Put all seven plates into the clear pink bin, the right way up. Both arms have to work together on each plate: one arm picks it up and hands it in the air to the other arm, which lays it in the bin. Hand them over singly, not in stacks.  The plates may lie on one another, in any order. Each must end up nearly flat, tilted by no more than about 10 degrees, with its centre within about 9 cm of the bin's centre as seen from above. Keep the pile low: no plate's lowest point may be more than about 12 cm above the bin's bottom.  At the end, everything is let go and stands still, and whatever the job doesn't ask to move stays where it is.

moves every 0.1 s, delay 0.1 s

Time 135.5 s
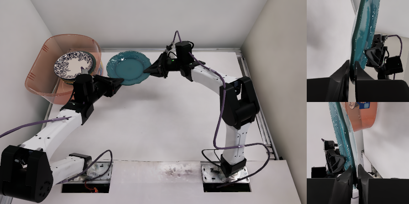C560 R495662386410534526532594489005 L469660372540538584519408533006

L499497501501500500494
L499497501501500500494
R500500498498499500540 L499495501
R500500498498499500540 L501493500
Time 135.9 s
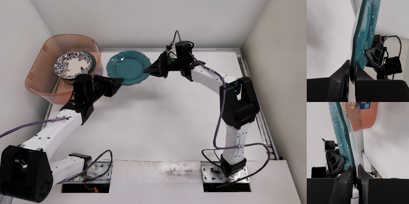C560 R495661386409533526531594488010 L469660372539538583518408534006

R500501498499500500540 L501490501503500500495
R502505500499501498540 L502479504507500499495
R502506501499501498537 L501477505508500499495
R502507501499501498524 L501475506509501498495
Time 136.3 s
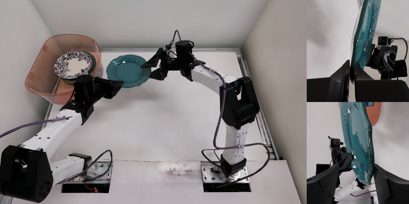C560 R495660385408531524529595489070 L468664371538544581519410540006

R509504498 L503471507511501497495
R517502496 L504468508513502497495
R528499492 L505467508513502497495
R538496489 L504467508513502497495
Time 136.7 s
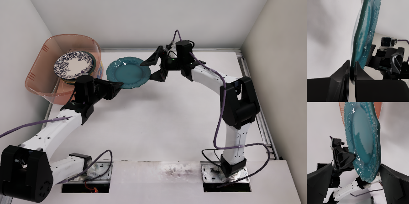C560 R496659385408531524529595489082 L468665370537547580520411542006

R543493486 L504468508513502497495
R543493484 L504469507512502497495
R541496482498499498500 L497470509511500497495
R540500481497498497500 L488474511509498498495
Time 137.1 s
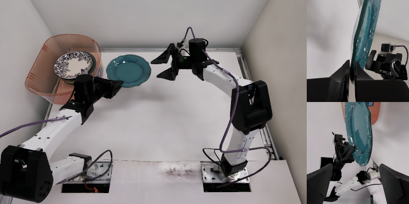C560 R510653383409530527529595490082 L469662372538542582519409538006

R534503482496498497500 L474479514506495499495
R529505483496498498500 L463484517504493499495
R518509485495498498500 L458489518502492500495
R510511488495498498500 L458494517500492500495
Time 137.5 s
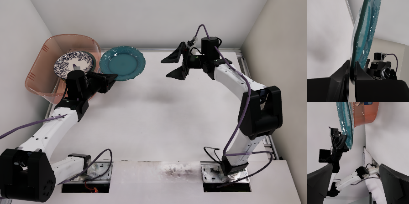C560 R519650381409531528529595491082 L459654377533536588515407533005

R505512491495498498500 L460500517498493500495
R503512492496498499500 L460506517496494499495
R503510493496499499500 L459511516494494499495
R503510494496499499500 L459513516494494499495
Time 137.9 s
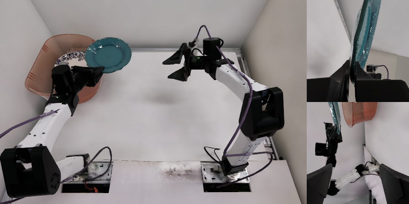C560 R519651380409531526530595490082 L446651382525534591513406531005

R503509495497499499500 L459512516494494499495
R503506497 L460512516495494499495
R502504498 L460512516495494498495
R501502499 L459513515495493498495
